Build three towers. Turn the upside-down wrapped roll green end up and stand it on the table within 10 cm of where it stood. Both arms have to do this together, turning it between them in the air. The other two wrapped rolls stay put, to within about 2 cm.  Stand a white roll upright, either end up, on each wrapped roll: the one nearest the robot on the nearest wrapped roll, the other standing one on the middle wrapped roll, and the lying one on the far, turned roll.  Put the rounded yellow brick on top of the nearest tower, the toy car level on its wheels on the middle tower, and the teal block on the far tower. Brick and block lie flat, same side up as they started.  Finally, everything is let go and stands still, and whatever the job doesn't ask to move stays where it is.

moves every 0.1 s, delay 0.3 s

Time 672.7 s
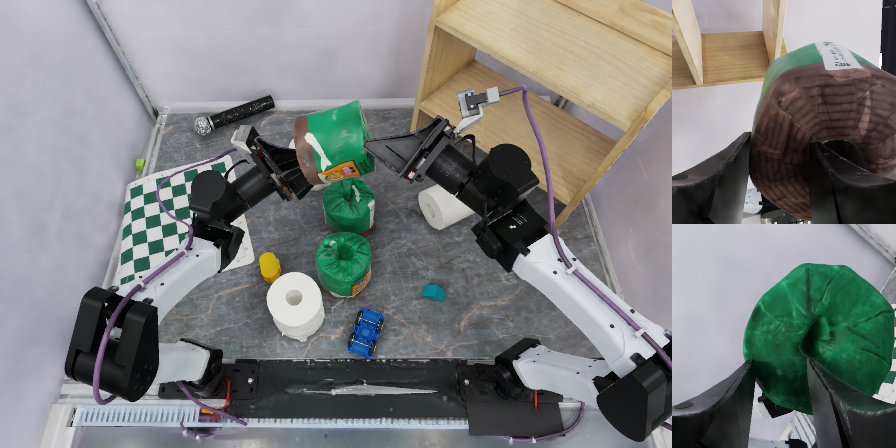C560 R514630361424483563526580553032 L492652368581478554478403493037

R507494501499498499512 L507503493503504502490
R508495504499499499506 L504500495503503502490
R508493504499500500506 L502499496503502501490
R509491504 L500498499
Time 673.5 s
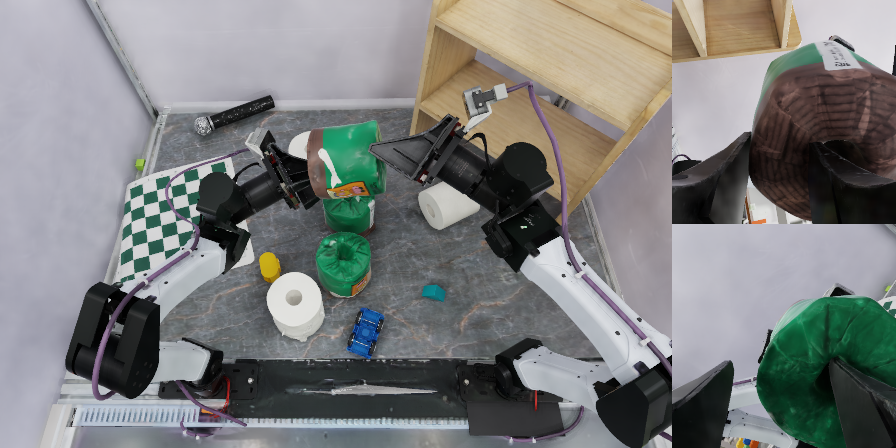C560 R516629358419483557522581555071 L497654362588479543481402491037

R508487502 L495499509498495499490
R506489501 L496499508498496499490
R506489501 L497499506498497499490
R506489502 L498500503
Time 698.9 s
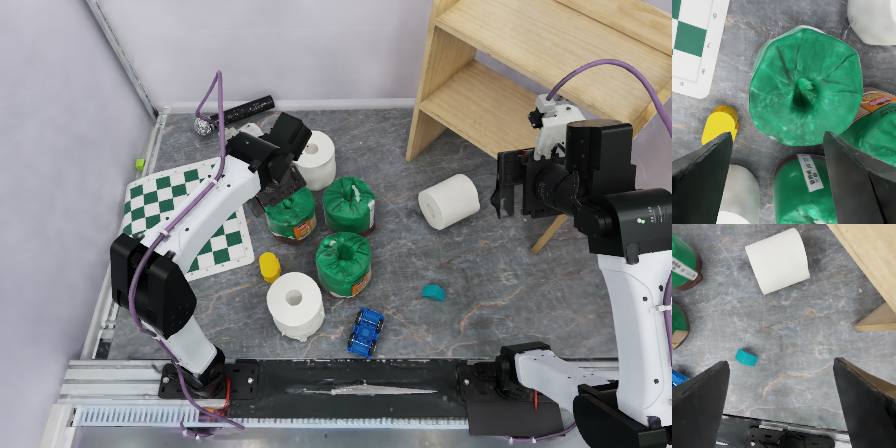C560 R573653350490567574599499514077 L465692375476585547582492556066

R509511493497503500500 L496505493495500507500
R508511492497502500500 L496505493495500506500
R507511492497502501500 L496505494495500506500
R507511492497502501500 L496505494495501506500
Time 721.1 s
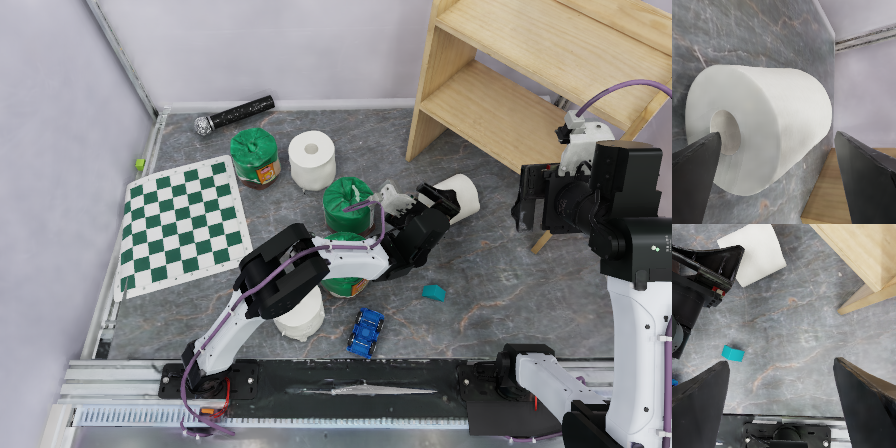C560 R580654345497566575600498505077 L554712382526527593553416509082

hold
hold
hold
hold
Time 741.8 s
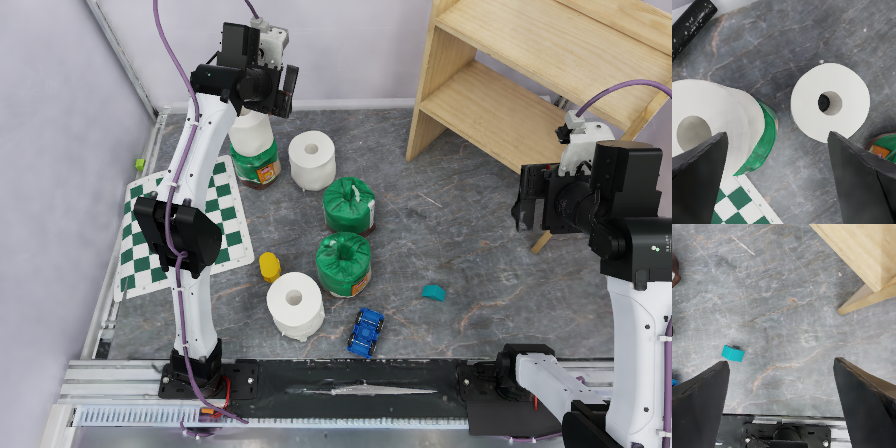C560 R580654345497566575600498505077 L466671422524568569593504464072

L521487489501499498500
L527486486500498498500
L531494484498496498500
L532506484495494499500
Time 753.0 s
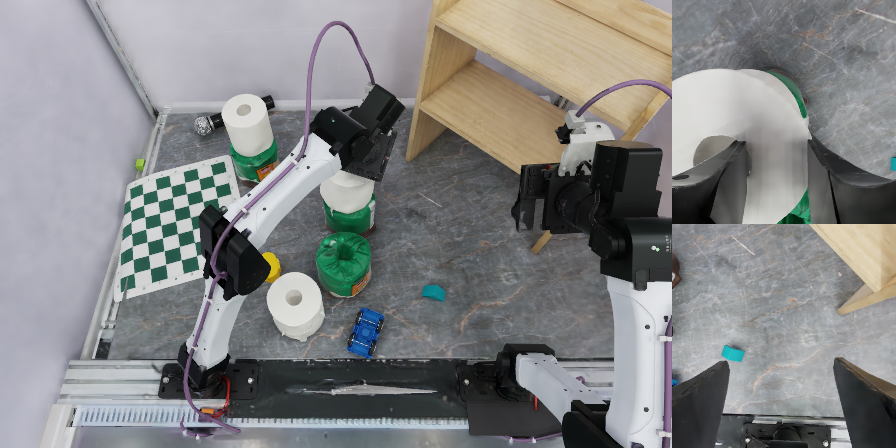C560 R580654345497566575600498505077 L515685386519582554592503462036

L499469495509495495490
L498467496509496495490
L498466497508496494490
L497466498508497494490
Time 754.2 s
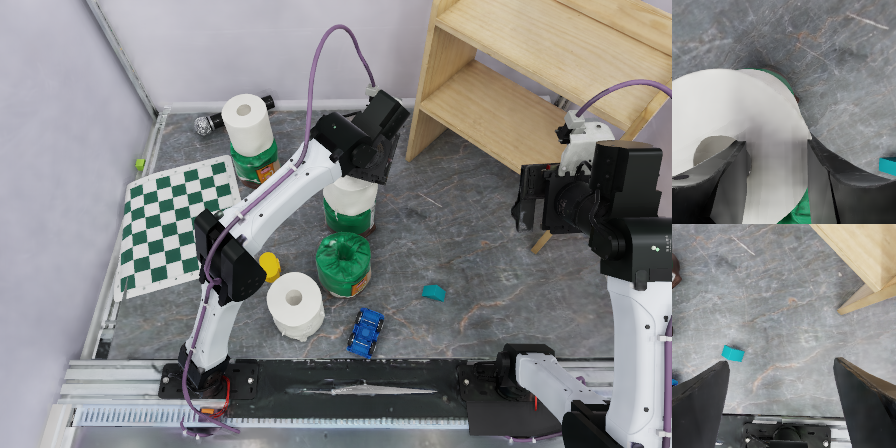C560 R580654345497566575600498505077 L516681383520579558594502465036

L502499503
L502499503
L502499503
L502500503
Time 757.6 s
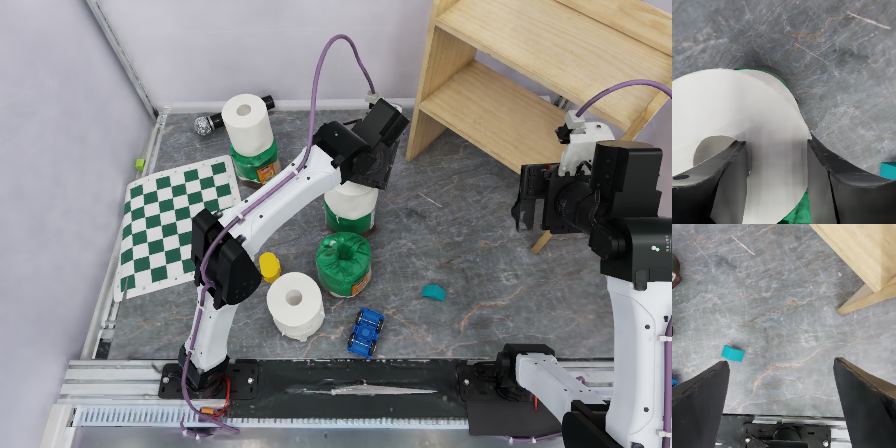C560 R580654345497566575600498505077 L516686383520579558594502466036

hold
L500500500500500500515
L500499500500500500515
L500498500500500500520
L499498499499500500507
L499497499499500500509
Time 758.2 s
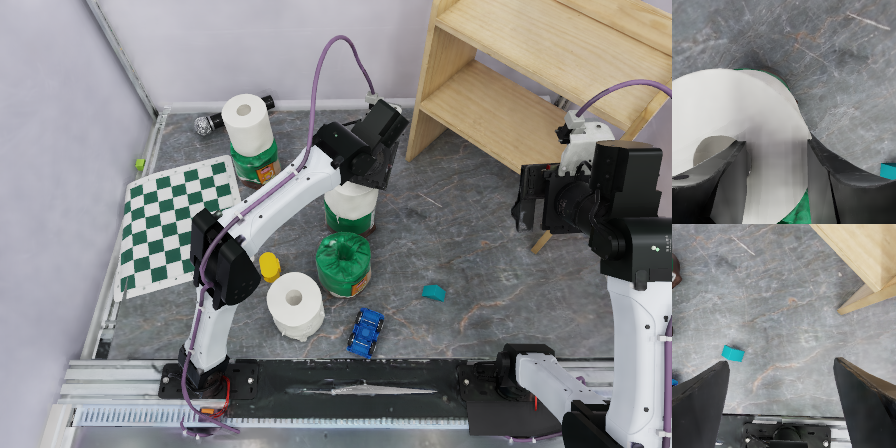C560 R580654345497566575600498505077 L516686383520579558594501466048

L499497498499500501505
L499493497499500501509
L500490496498500502506
L500485495500500502510
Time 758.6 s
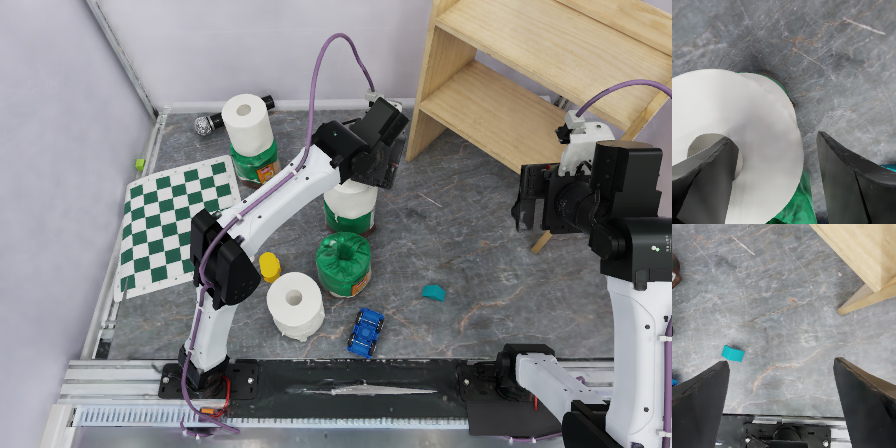C560 R580654345497566575600498505077 L517684383521578559594500466059

L499484494501500502506
L494486486502499504508
L492484480503499504500
L487484469502499504505
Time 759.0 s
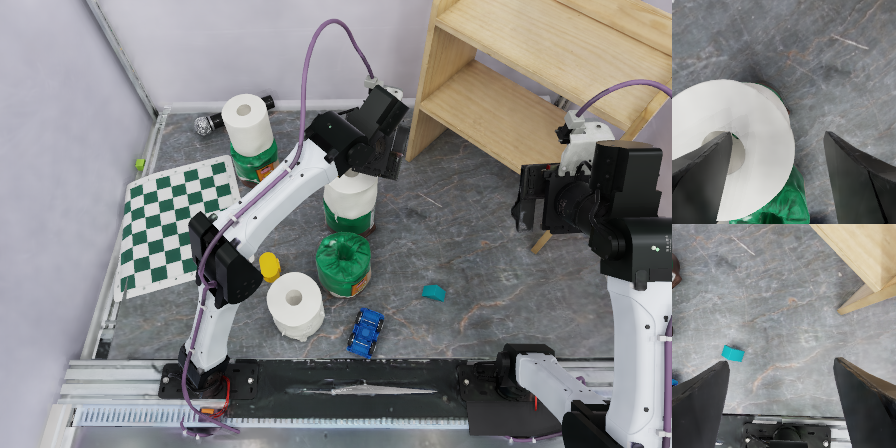C560 R580654345497566575600498505077 L518675384525574563594498466070

L480480460502498503500
L476481461501497502500
L474486459500497502500
L474496459498496502500
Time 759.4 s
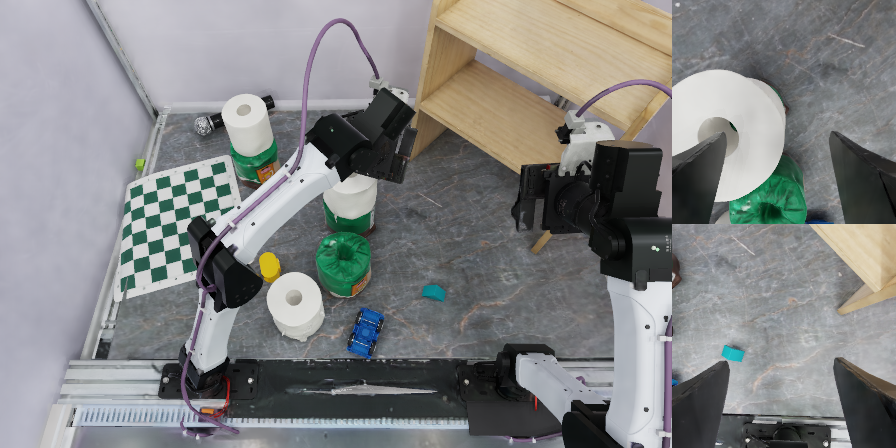C560 R580654345497566575600498505077 L518672378523573565593502464075

L473506456496496504500
L473510455496497504506
L472512455496497504506
L470515456497497504505
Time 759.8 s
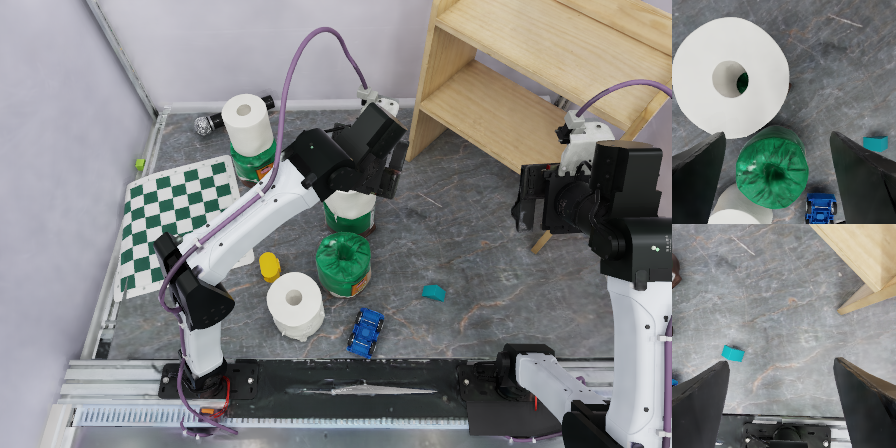C560 R580654345497566575600498505077 L513667368523571566594502465075

L471518458497497503495
L472523459497497503495
L474525461497497503495
L476527463497497502493
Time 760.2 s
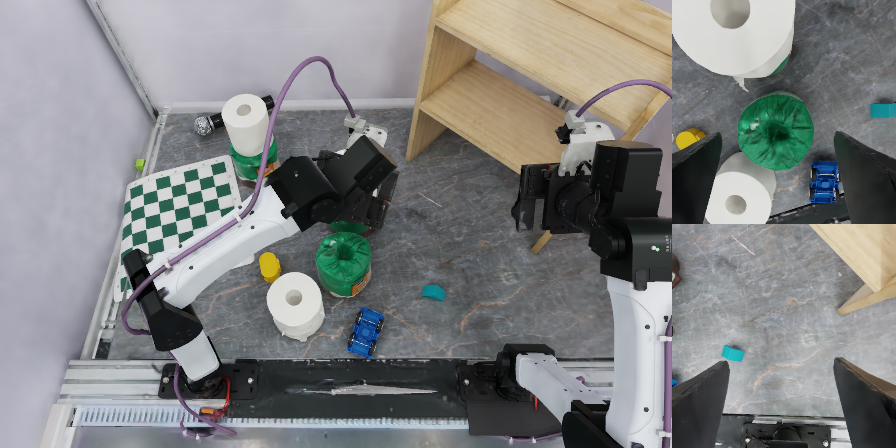C560 R580654345497566575600498505077 L506669354522574564593503464081

L478528465497497501493
L478530466497497501500
L484521478499497500500
L483522478499497500494
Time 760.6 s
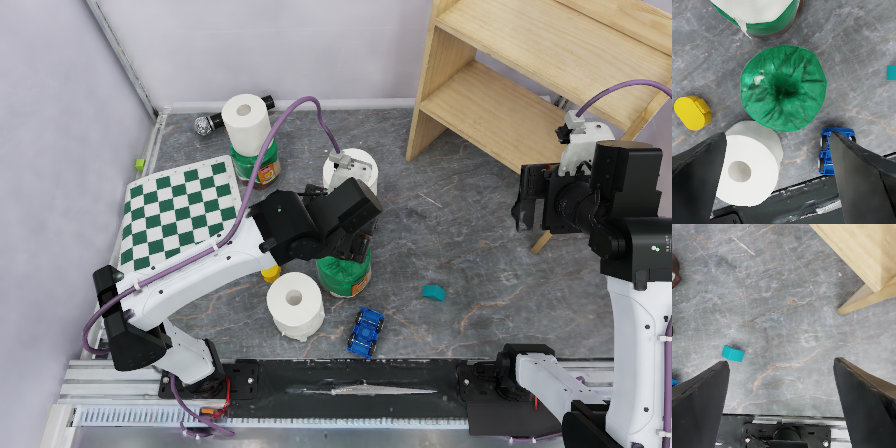C560 R580654345497566575600498505077 L499676342521576561593504464072

L482523477499497500494
L477530471498498501495
L481522478
L482520481500497501495
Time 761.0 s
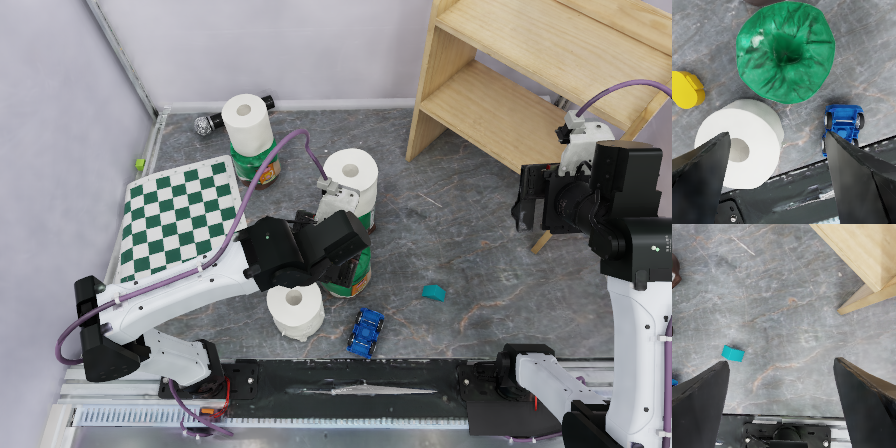C560 R580654345497566575600498505077 L495682333521578559593502463067

L483519484500497501500
L481522482
L481520484
L483516488500498502500
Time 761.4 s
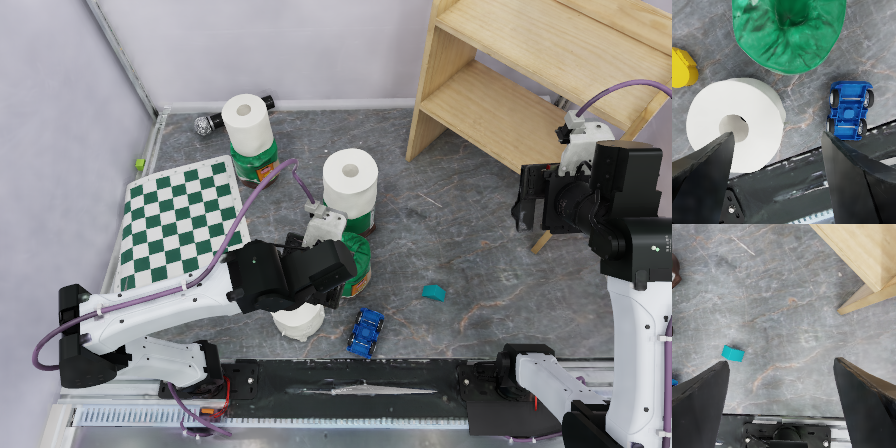C560 R580654345497566575600498505077 L490687326523578558593501462061

L485515491500498502500
L485514494500498503500
L487513495500498503500
L487513494501498503500
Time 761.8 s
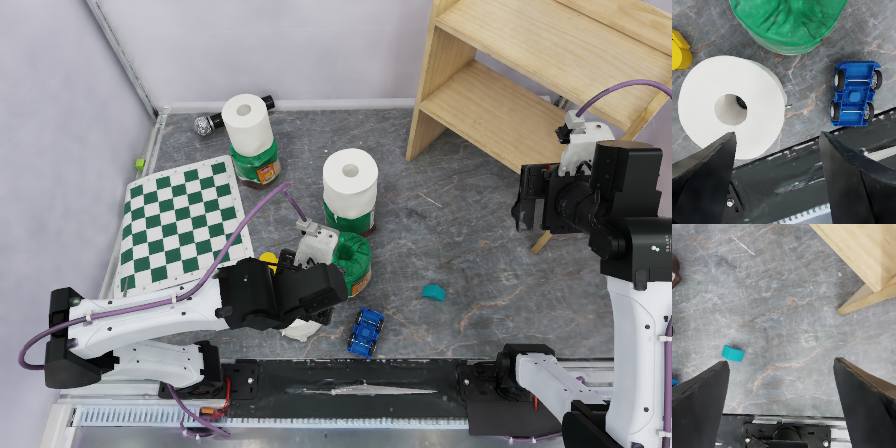C560 R580654345497566575600498505077 L487691321525578557592499462060

L487513494501498504500
L486513494501498504500
L487512496501498504500
L487511498500497504500
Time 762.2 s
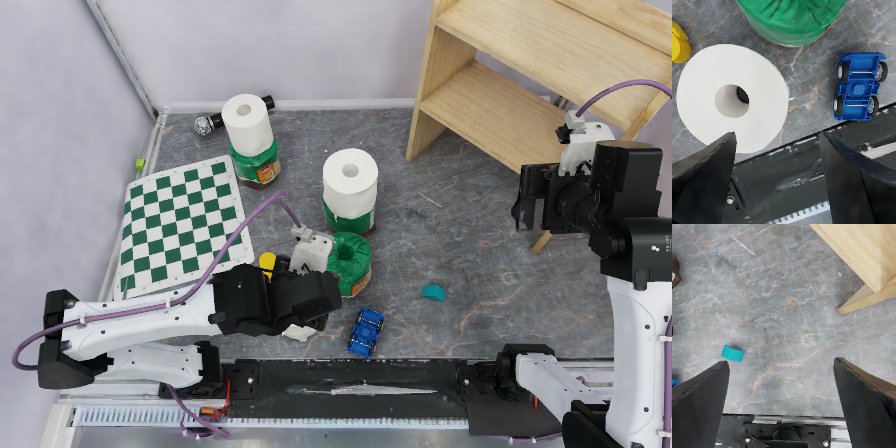C560 R580654345497566575600498505077 L485693318526578557592498461060

L488510499500498504500
L489509500501498505500
L489509500501498505500
L489510500501498505500
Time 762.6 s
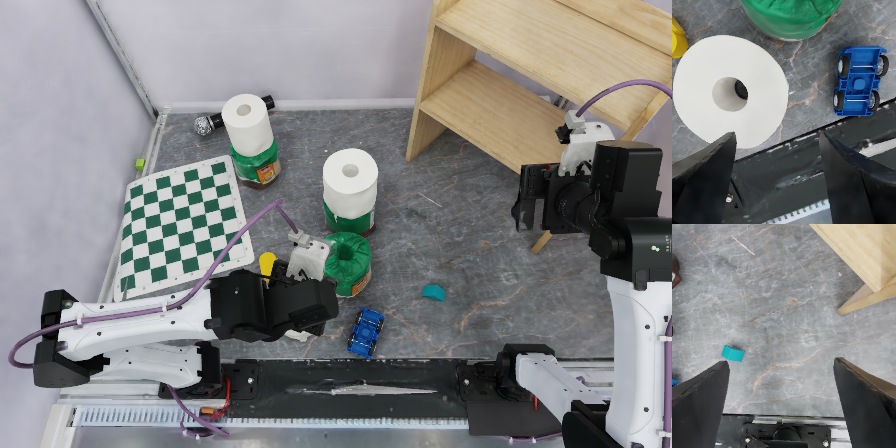C560 R580654345497566575600498505077 L485694317526578557592497461060

L490509500500498505500
L492506500500499504500
L495502500
L496501500
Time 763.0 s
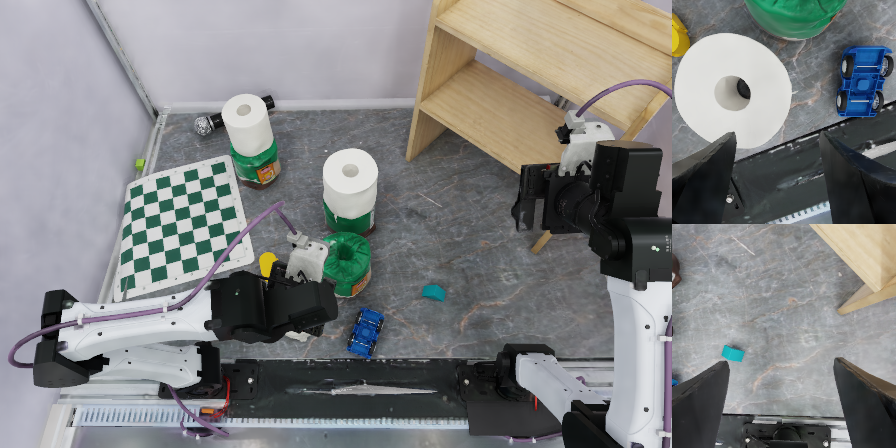C560 R580654345497566575600498505077 L484695317524578558593499463060

L498501500
hold
hold
hold
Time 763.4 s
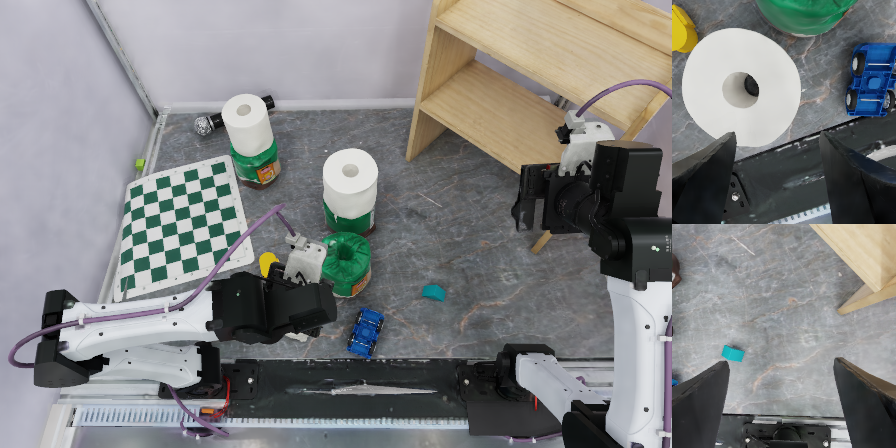C560 R580654345497566575600498505077 L482696317522578558593501463060

hold
L502503503
L503506505
L507514511
L512519516
L515524517
L518526514499503498500
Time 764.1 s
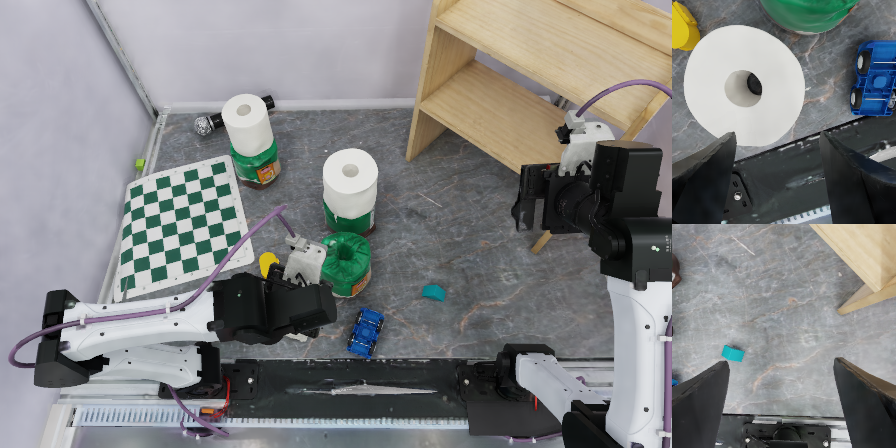C560 R580654345497566575600498505077 L482698318521579558593502464060

L517518508499504497500
L516516506499504496500
L515514505500503496500
L513516504499503497500
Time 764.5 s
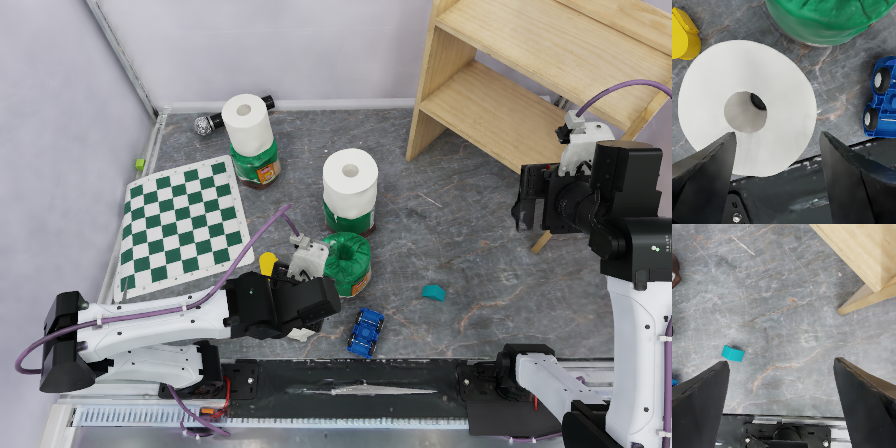C560 R580654345497566575600498505077 L482705322518579559594505466060

L511511503499503497500
L511508504499502497500
L510508503499502497500
L509510503498502498500
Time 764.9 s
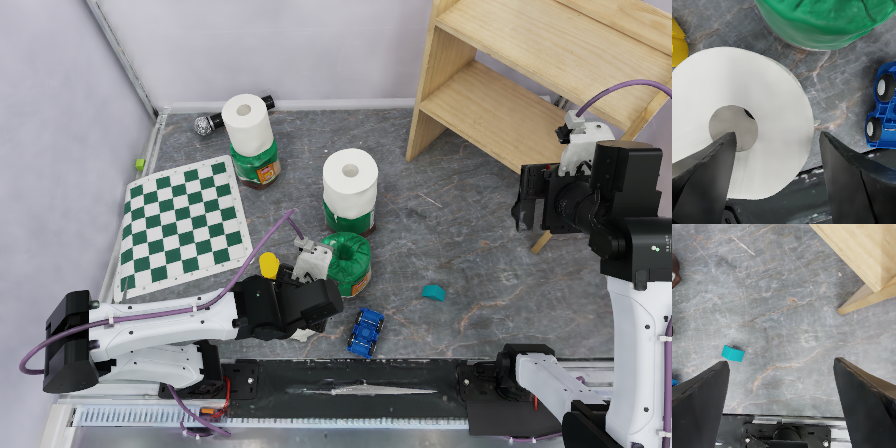C560 R580654345497566575600498505077 L484710323519578559593504465060

L508511503498503499500
L507510502498503499500
L507510501498503499500
L507510500498503499500
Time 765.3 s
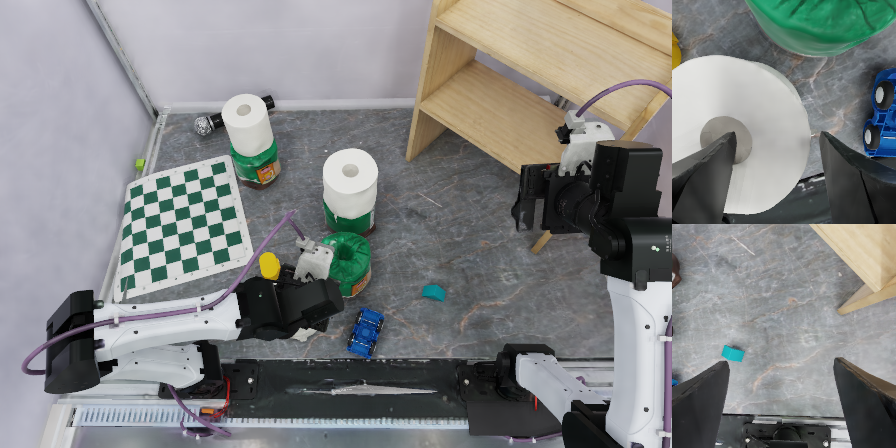C560 R580654345497566575600498505077 L485712324520578560594502465060

L506509500498502499500
L506507499497502500500
L505506499497502500500
L504505499497502500500
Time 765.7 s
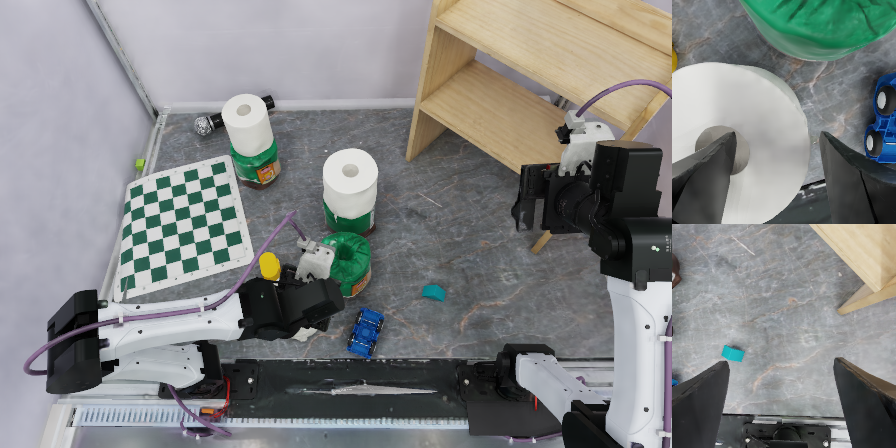C560 R580654345497566575600498505077 L485713325521577560593502464060

L504504499497502499500
L504504499497502499500
L504503499498502500460
L504503498499502500460
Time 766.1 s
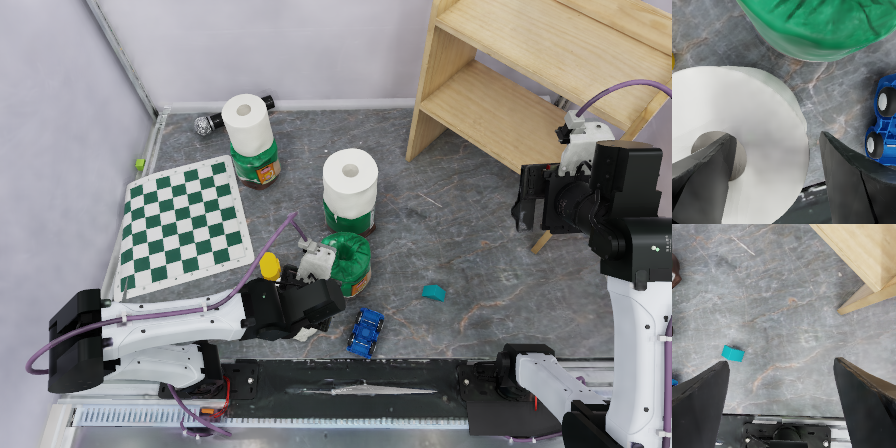C560 R580654345497566575600498505077 L485714325521578560593502464060

L503502498499502500460
L502501498499501500464
L501501499499500500465
L501500499500500500466
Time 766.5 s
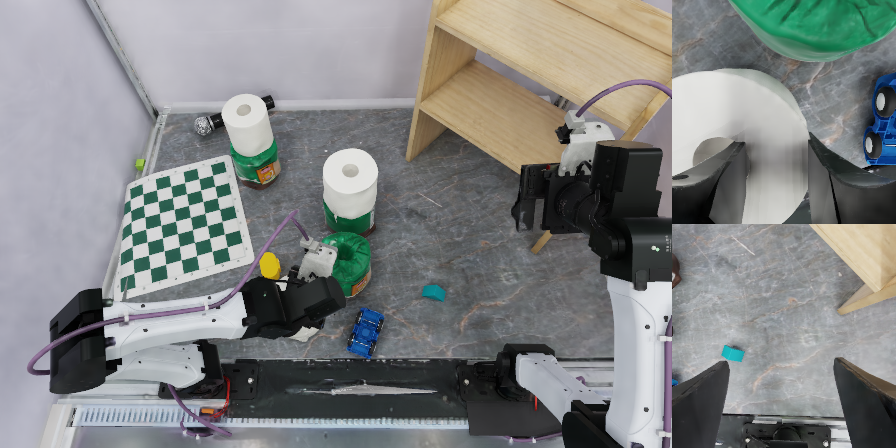C560 R580654345497566575600498505077 L486715325522578558593502463036

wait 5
L500495500
L500490500
L500478500
L499466500
L496453502
L493445504503499498490
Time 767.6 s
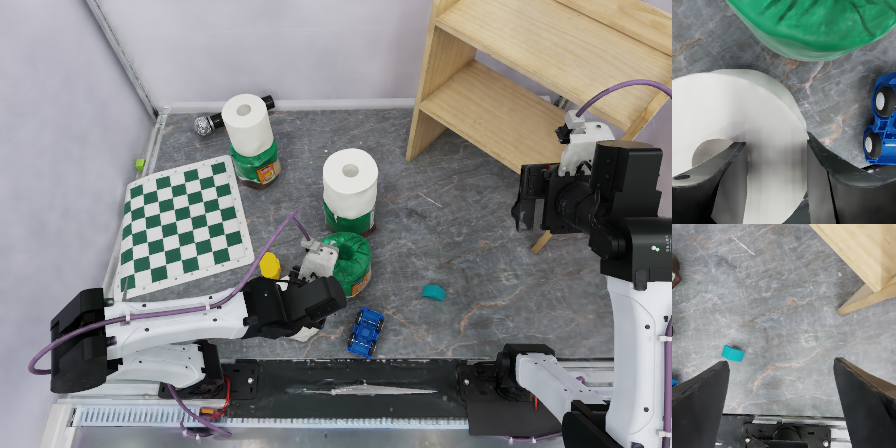C560 R580654345497566575600498505077 L486715325522579557593502462035

L486440505505499498490
L479436505506500498490
L477431509507500498490
L477429512508500499490
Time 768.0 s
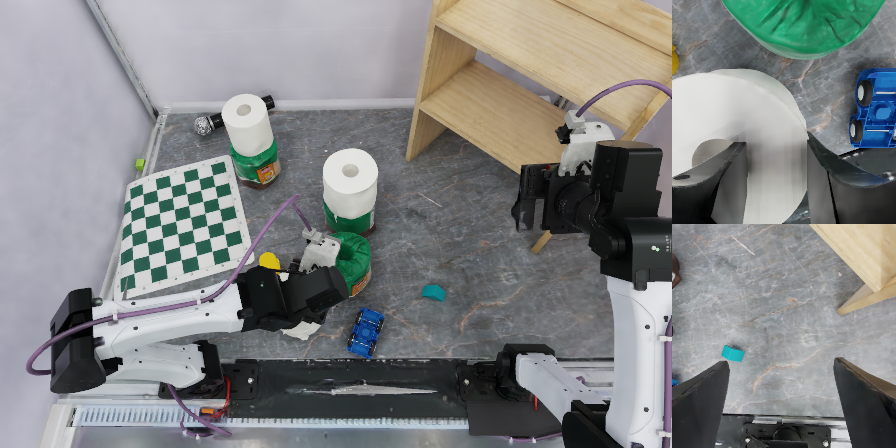C560 R580654345497566575600498505077 L487703325523580556592501462035

L490433519508500501490
L502439523507500502490
L516457527505500503490
L525474528504500504490
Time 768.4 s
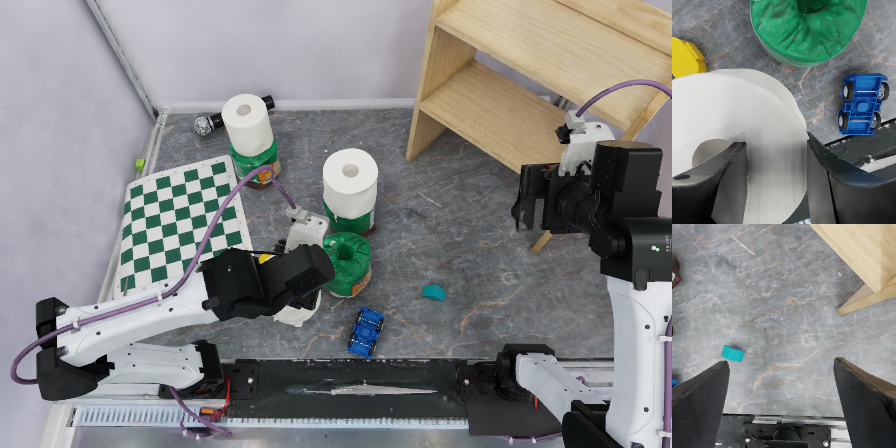C560 R580654345497566575600498505077 L484686326526577559592498462035

L528484526503500503490
L531488526502500501490
L533487527501500499490
L531488526
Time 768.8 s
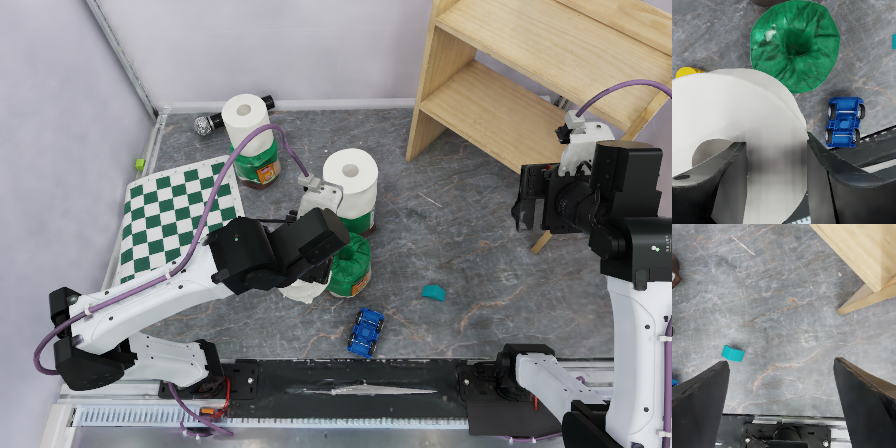C560 R580654345497566575600498505077 L492675333524576560593500462035

L525487521502500498490
L520489518503500498490
L517488517503500497490
L514489517503499497490
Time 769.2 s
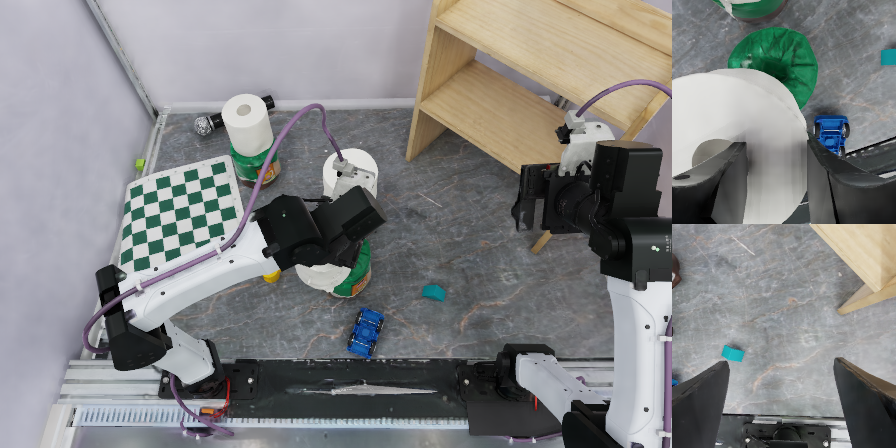C560 R580654345497566575600498505077 L503678340521579557593503462035

L512489516503499497490
L511487514504499497490
L510486513504500497490
L507484512504500496490
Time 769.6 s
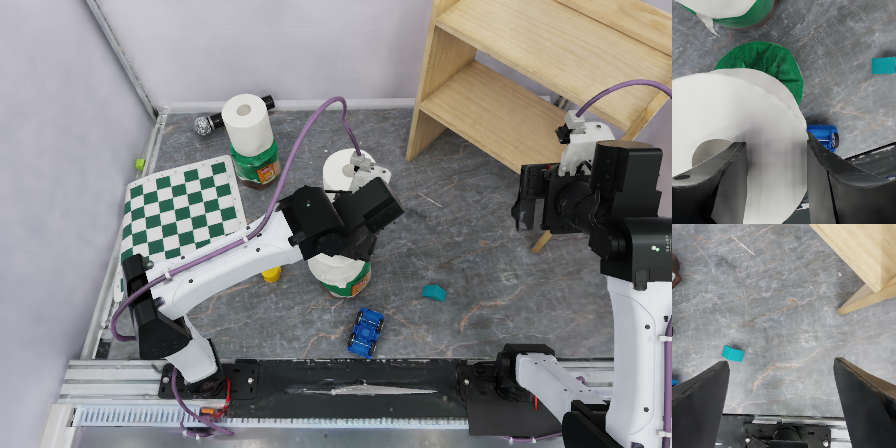C560 R580654345498566575600498505077 L508679343520581555593502462035

L506486512504499497490
L505488512504499497490
L506489512505499497490
L504488510505499497490
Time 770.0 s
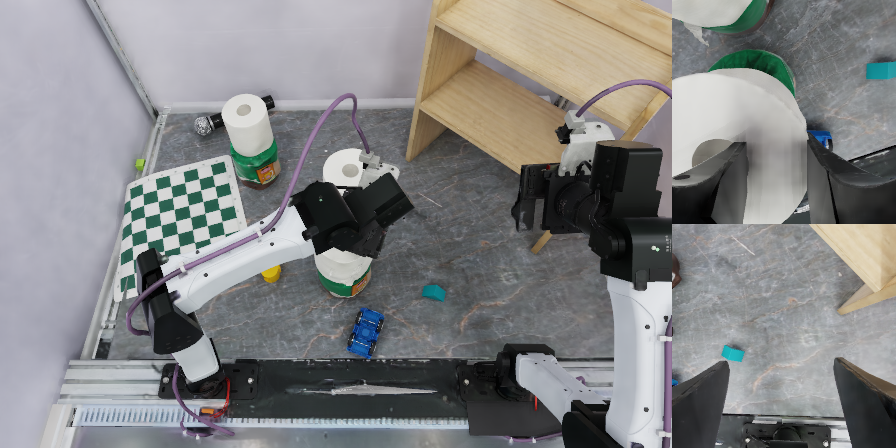C560 R580654345498566575600498505077 L511680344520582554593502462035

L503485510505499496490
L502484510505499496490
L502484509505499496490
L501484509505499496490
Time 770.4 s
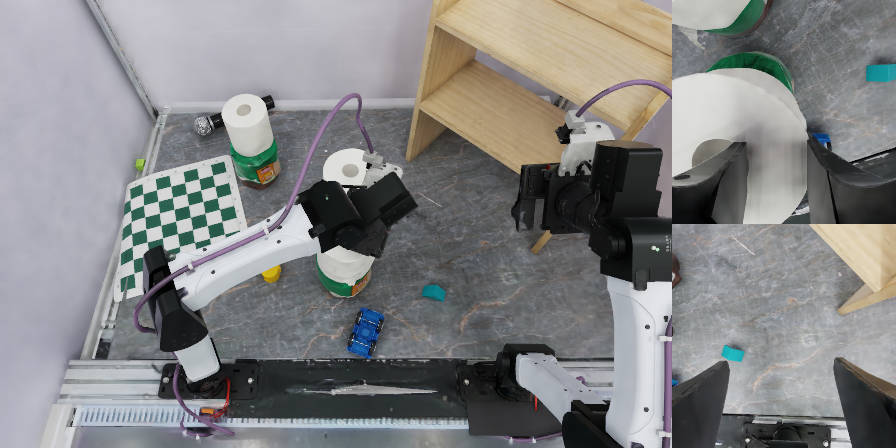C560 R580654345498566575600498505077 L512682345519582554593503462035

L501484509505499496490
L501484509505500496490
L500487507505500497490
L499490504504500499490
L498493502
L497494501
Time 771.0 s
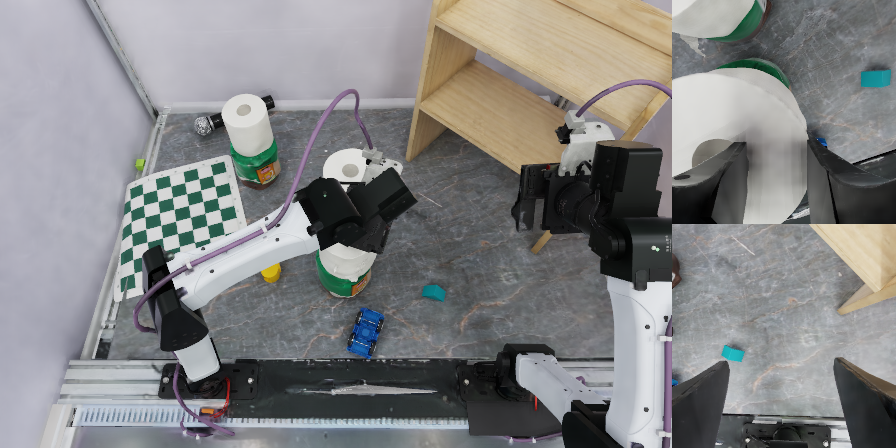C560 R580654345498566575600498505077 L513680347522580555593501463035

L497495499
L498496498
L498497498
L499498498
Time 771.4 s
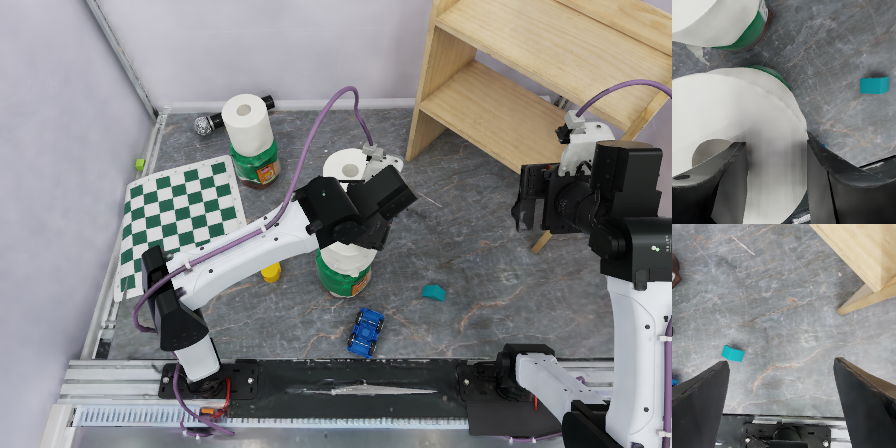C560 R580654345498566575600498505077 L513679348522579557593502463035

L499499498
hold
hold
L499502499
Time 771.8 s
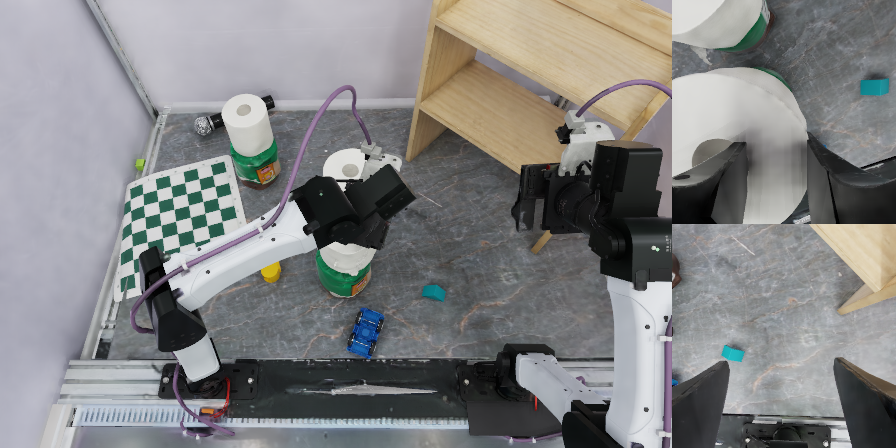C560 R580654345498566575600498505077 L513677348522579558593501463035

L499502499
hold
L499502499
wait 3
L500505499
L500507499
L500508500
L500510500
L502510501
L503510501
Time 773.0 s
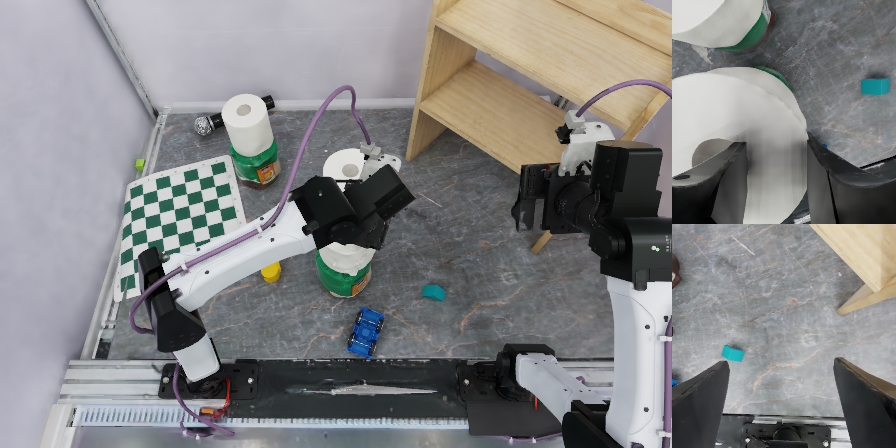C560 R580654345498566575600498505077 L512678348521579558593502463035

L504510501
L504510502
L505508502
L505508502
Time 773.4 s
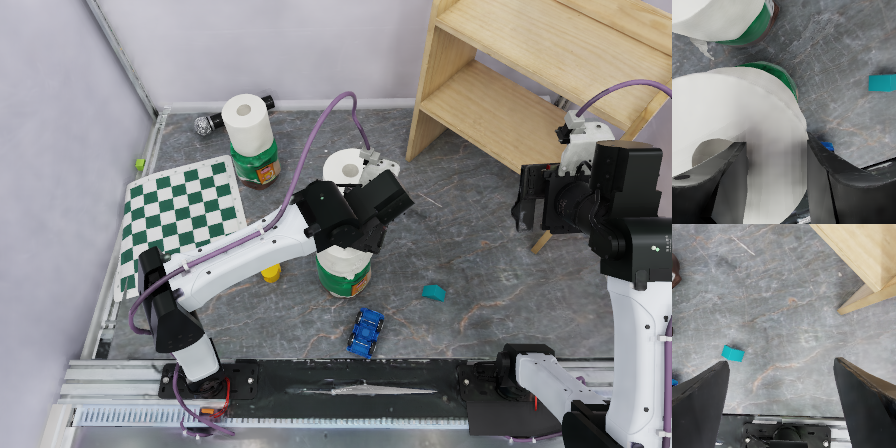C560 R580654345498566575600498505077 L511681347520580557593503463035

L505508502
L504510502
L504510502
L505510502
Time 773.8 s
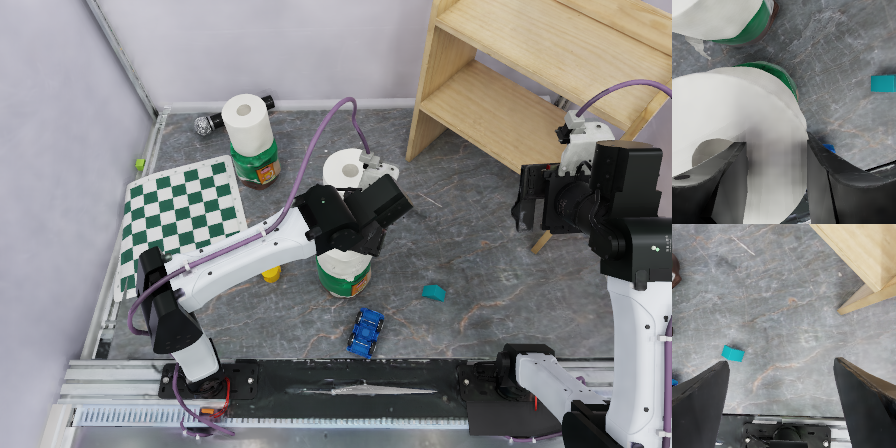C560 R580654345498566575600498505077 L511683347520580557593503463035

L505508502
L505510502
L505512502
L505512502
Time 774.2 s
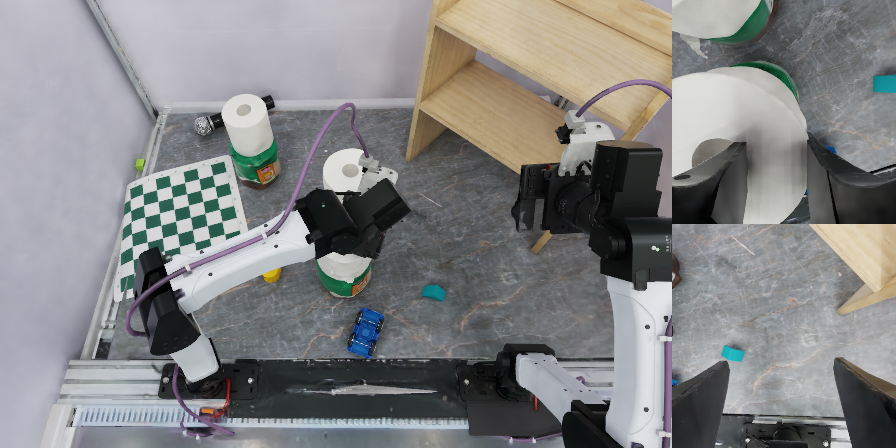C560 R580654345498566575600498505077 L511686347520580557593503463035

L500500500
L500500500
hold
hold
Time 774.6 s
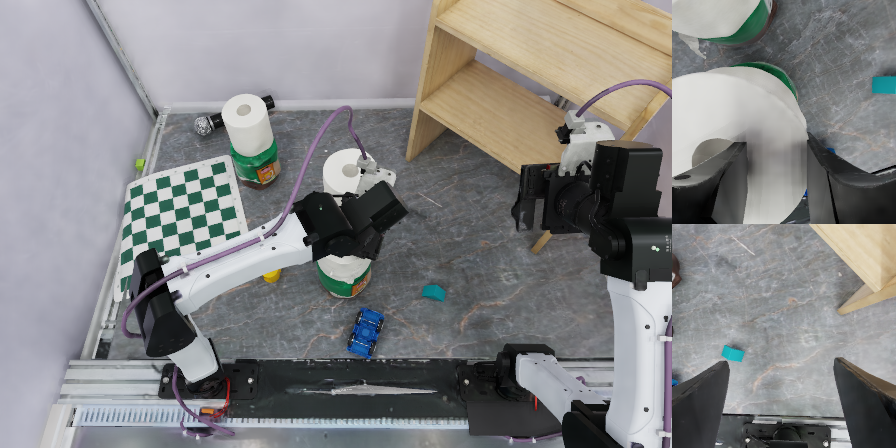C560 R580654345498566575600498505077 L511686347521579558593502463035

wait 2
L501501500500500500515
L501501500500500500515
L501500500500500500519
L500499500500500501507
L501497500500500501509
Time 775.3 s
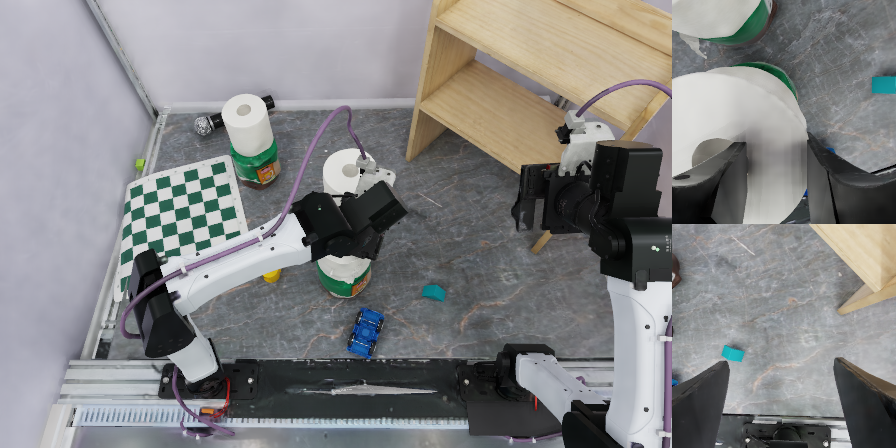C560 R580654345498566575600498505077 L511686347522579558593501463047

L501495500500500501506
L501489499500500501509
L502485498499500501506
L503479497499500501509
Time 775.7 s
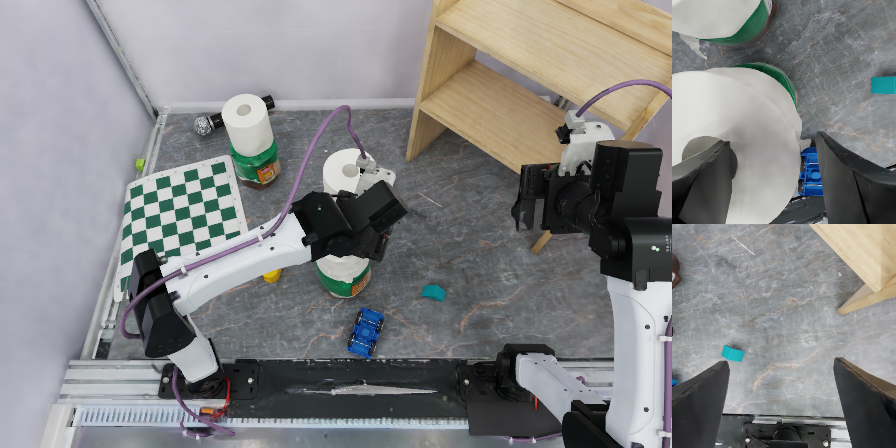C560 R580654345498566575600498505077 L511685347522579558593501463057

L504476496499500503506
L509479501500503503508
L513483506501505503505
L521491513504511503506
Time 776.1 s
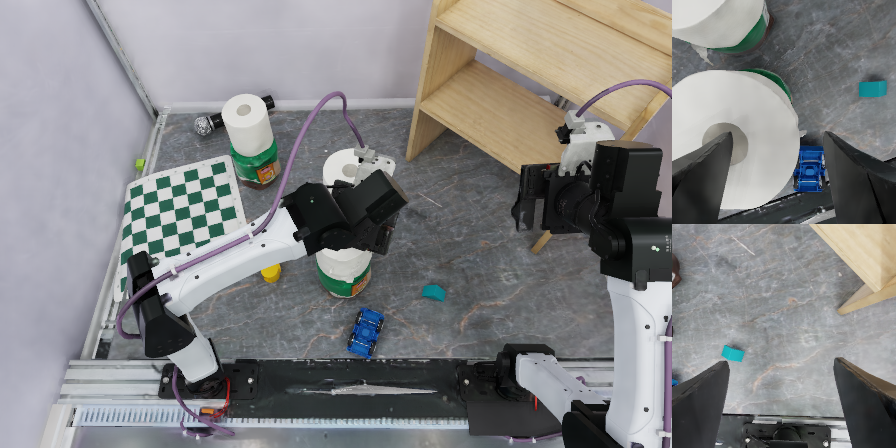C560 R580654345498566575600498505077 L512676347525576560593498463067

L529494519506516502500
L528501516505515502500
L536503516505519500500
L542504516505522498500
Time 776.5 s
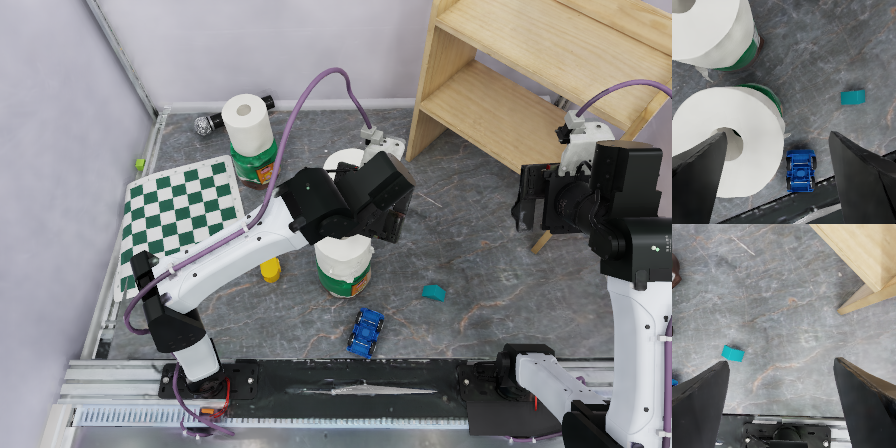C560 R580654345498566575600498505077 L516666349530572562591498459075

L548508510503527498505
L551513504501530498505
L548521493498531500496
L545527485495531501495
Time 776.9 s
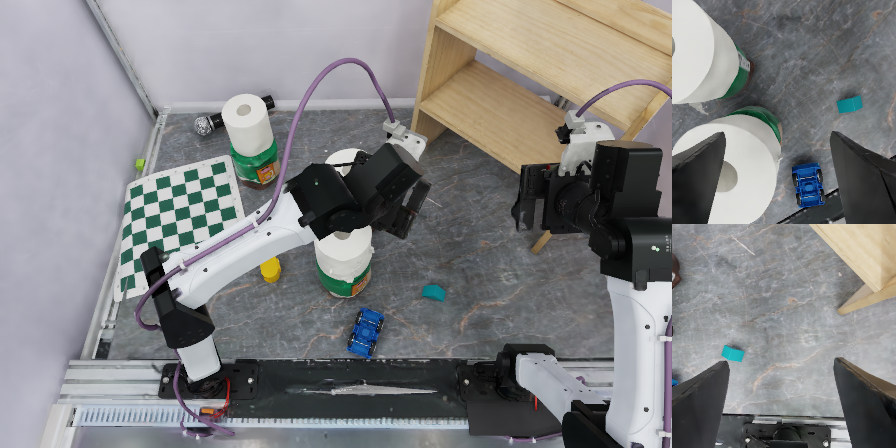C560 R580654345498566575600498505077 L524666353541569560582501442077

L539532477491531502491
L535537470489531504495
L530541465486530505490
L525544461485529506493
